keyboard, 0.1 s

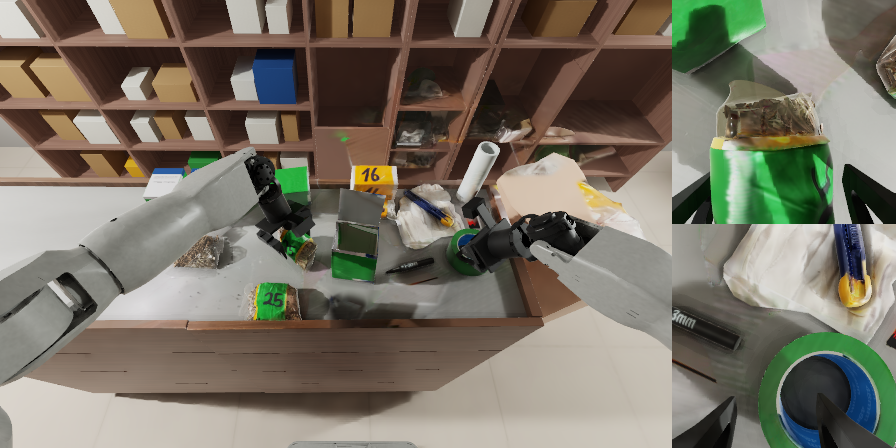R 295 646 372, -32 87 39, 77 -1 64, 49. L -98 685 408, 32 90 -31, -69 0 -73, 75. Base. Camera 727, 0 83 56, 100 0 0

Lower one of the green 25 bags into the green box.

L> x42
